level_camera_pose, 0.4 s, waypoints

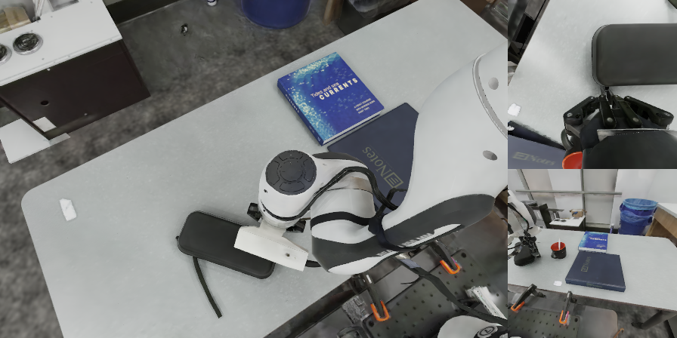R 48 741 164, -1 100 0, -94 -1 33, 6. Camera 768, 0 92 39, 100 0 0
R512685291499600500406499533006

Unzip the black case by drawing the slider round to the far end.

R512685292500600500405500530022
